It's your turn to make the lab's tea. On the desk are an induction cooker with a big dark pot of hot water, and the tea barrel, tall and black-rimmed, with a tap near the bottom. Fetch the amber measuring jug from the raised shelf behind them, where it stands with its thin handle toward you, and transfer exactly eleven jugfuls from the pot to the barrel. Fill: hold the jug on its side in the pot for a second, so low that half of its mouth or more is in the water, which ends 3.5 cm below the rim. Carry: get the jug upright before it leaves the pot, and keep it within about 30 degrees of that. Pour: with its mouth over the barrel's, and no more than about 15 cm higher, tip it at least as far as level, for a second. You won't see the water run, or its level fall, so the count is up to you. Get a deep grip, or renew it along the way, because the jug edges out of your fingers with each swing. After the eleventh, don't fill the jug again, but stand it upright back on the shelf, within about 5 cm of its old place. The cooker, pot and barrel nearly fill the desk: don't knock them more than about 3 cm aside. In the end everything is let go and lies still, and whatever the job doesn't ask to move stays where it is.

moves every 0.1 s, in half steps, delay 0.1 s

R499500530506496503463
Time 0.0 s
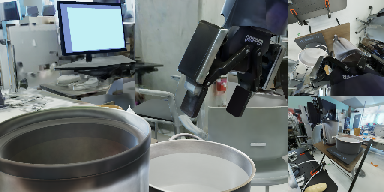C515 R520535350469595506426480436088e641448287

R498500560512494503463
R498502588516490505466
R496506606520490506476
R495506616520488504487
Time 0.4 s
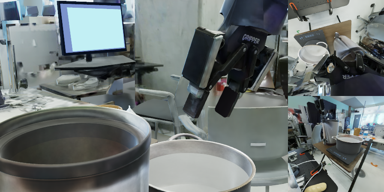C515 R520535358465593510428481433054e640448289

R491506616522488504500
R487504615522488504500
R485504615522488506500
R483504615520488506500
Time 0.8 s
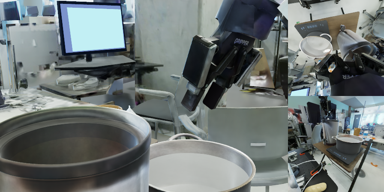C515 R519536373462591517432485428051e636447293

R483504617520488506500
R481506617520488506500
R479506615518488506500
R476508612517488508500
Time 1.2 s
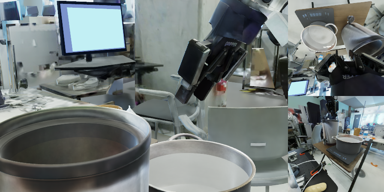C515 R518537388458588523436490424051e630448300

R474510612517488508500
R474512612517488510500
R472514612515490509500
R471516614515490509500
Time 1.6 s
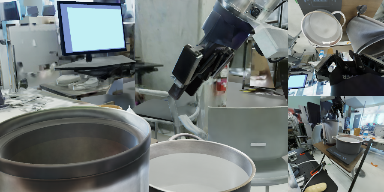C515 R516540402453584527440493420051e623449306

R469518614515490507500
R469520614517490508500
R469522616517490508500
R470522610515490507500
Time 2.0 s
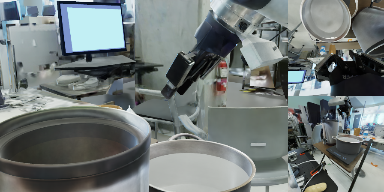C515 R513543416449580531444496417051e616452314

R474514586511492507500
R475512576511494507500
R476508566511494507500
R476506560509494507500
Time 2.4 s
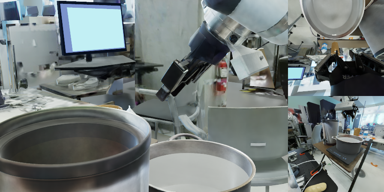C515 R510547426446577532447498415051e610456320

R479504554510496505500
R483502549508496505500
R484500543508496505500
R486498539508496505500
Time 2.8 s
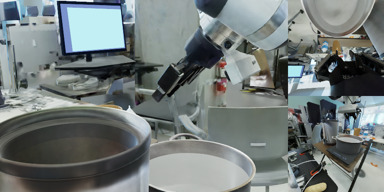C515 R509548431444576533448499415051e607458324

R489498537506498505500
R489498537506498505500
R489498535506498505500
R489498529506498503500
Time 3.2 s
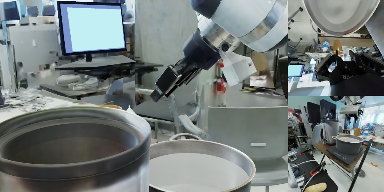C515 R508549434443575533449499414051e606460326

R492496523506498503500
R494494520
R494492518
R497492516
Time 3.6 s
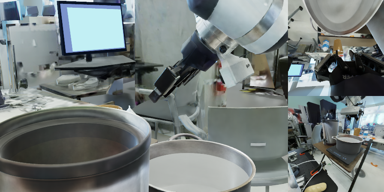C515 R507550435443575534449500414051e605460327

R497492516
R497494514
R497496510
R497498506
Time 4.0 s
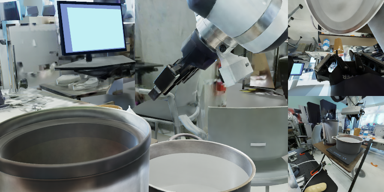C515 R507549437442574535449501414051e605461328

R498500500
hold
hold
hold
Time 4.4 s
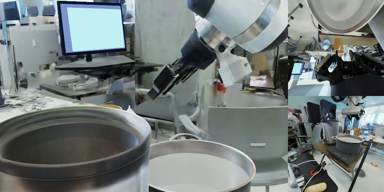C515 R506549437442573535450501414051e605461328

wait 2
R491526505507502511500
R483544512512504519500
R485554513510504519500
R489546515507504513500
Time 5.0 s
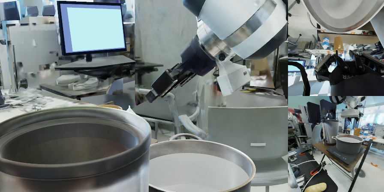C515 R505553437437567539448500415051e604463331

R478542524509504513500
R476526524509502511500
R467532527511502513500
R470530525509502511500
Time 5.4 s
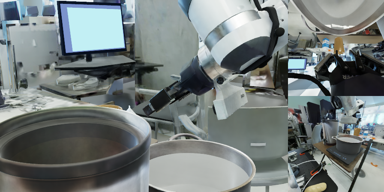C515 R503559439434562542446500416051e603467338

R467536529511502513500
R454546538509502509500
R444550545507500507500
R435550548508500505500
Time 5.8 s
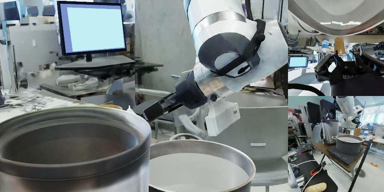C515 R499565442432557545444499417051e601474343

R444538537506498503500
R447530533
R453520530
R459516530
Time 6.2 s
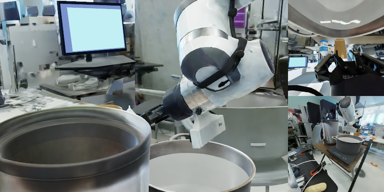C515 R493572446430556545445499417051e596481348

R463514527
R468514523
R470512519
R472510516
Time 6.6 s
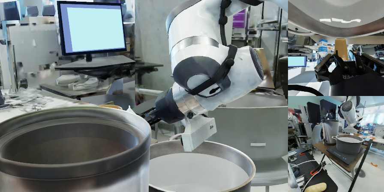C515 R489574449430555545446500416051e594486350

R475510514
R475508512
R477508510
R481504508
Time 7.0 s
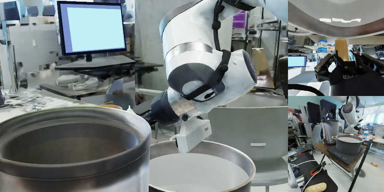C515 R487576451430555546446500416051e592489351

R486502505
R487498505
R490498503
R490496501
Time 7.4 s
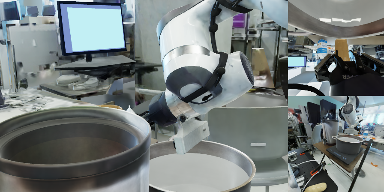C515 R486576451430555546445500416051e591490351

R490498499
R492498499
R494500499
hold
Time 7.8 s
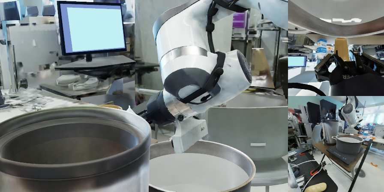C515 R485576451430555546445501416051e590490351

hold
R504502502
hold
hold
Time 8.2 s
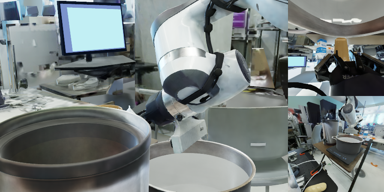C515 R485576451431556546445501416051e590491350

hold
hold
R498498498500500502460
R498498498500500502460
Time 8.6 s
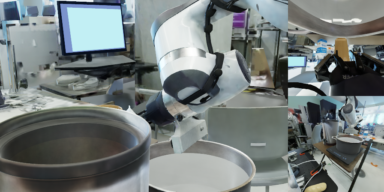C515 R485576451431556546445501416048e590491350

R498498500500500502460
R498498500500500502462
R498498500500500502473
R500498500500500500484
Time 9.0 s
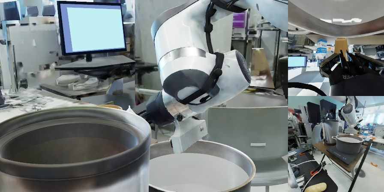C515 R485576451431555546444500417015e590491350

R500498500502498500484
R500498500502498500484
hold
hold
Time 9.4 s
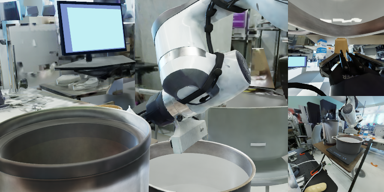C515 R485576451431555546445500417015e590491350

hold
hold
hold
hold
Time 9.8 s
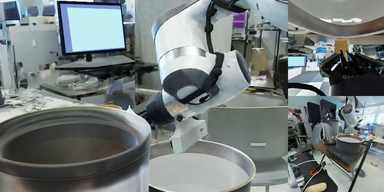C515 R485576451431555546445501416015e590491350

hold
hold
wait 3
R507464495496498496490
R509456493496498496490
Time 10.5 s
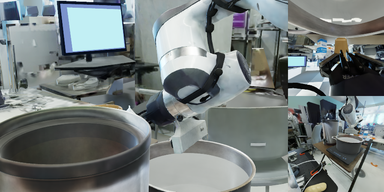C515 R485575452430555546445501416015e590490350

R517424486493498491490
R524432478493500491490
R539420465488494483490
R544438462486492483490
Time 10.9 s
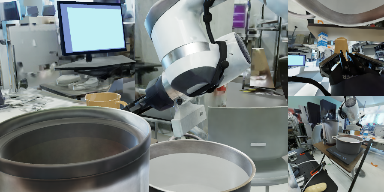C515 R485565453430556544448502415015e592485348

R561424453480488472490
R577420445477482464490
R590412442476480458490
R596420439476478456490
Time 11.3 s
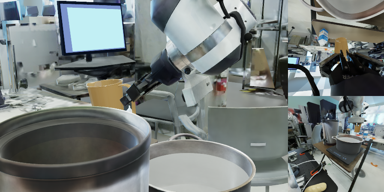C515 R490553450434569531459503409015e595475340

R598434441476480454490
R596458443480480452490
R589476448482482452490
R583488451486482451490
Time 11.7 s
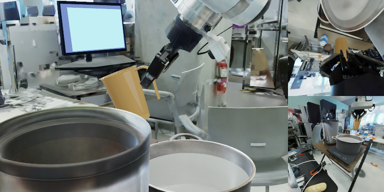C515 R504544442448584514475501403015e600467335

R580494457488482451490
R580498461491484449490
R582500465493484449490
R579502467495484447490
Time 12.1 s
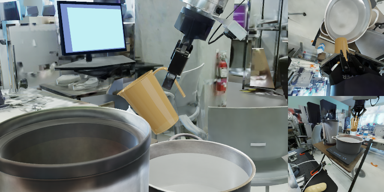C515 R515544435468595502489499401015e601466333

R577506469499486448490
R567512474501486446490
R556518477503488444490
R538528485505490442490
